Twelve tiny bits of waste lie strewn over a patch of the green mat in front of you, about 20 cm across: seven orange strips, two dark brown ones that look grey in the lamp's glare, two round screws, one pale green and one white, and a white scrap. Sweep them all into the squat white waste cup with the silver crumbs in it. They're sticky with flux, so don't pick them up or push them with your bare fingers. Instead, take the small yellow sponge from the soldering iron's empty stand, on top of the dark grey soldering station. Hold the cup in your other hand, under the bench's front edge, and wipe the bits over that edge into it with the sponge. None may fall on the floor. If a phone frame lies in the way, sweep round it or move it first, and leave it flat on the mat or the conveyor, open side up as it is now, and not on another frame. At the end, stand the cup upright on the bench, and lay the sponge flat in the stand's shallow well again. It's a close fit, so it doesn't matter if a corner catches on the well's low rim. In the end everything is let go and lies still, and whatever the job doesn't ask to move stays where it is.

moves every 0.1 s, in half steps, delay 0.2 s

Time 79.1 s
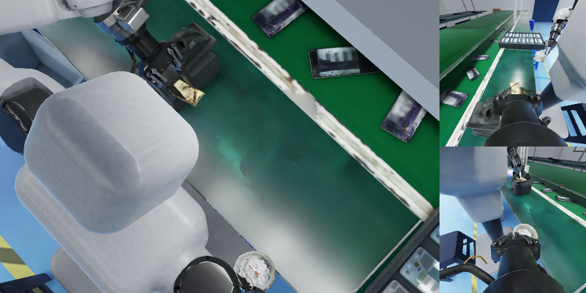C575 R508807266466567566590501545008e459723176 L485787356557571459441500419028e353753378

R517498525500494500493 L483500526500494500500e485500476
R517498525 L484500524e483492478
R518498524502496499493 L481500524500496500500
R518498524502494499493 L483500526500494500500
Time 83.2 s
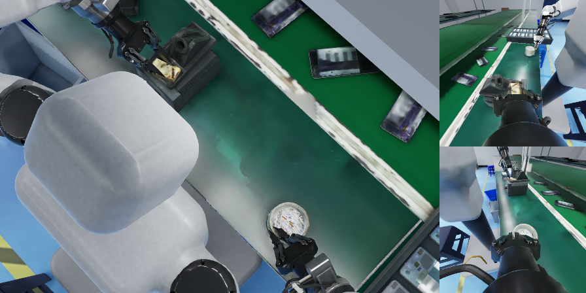C575 R527812290457568560581500558008e514738169 L472796372560572464449500414028e343743364

R500500500500500500512
hold
hold
hold
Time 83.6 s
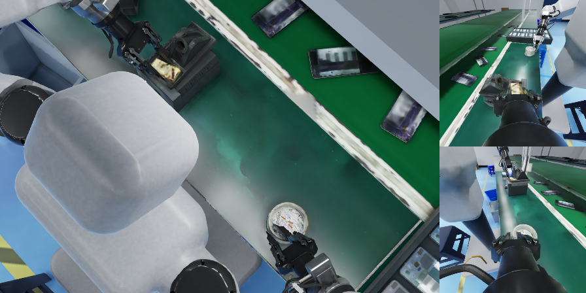C575 R527812290457568560581501558021e514738169 L472796372560572464449500414035e343743363

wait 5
R500496500 L500498500
R502492499 L500496500
R503480497 L500490500
R505470496 L501484502
R509462489503500500522 L497474503
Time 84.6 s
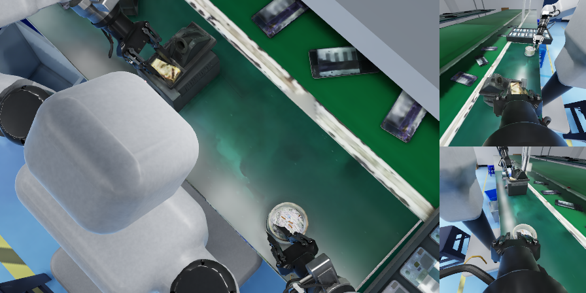C575 R528811290457568559581501558021e514738169 L472796372560572464449500414035e343743363

R514456483503500500522 L491468505
R520464483500500500534 L490472506502498499506
R520476483499500498523 L491478508502498499506e494490487
R517480483502500499514 L491482505e494484490
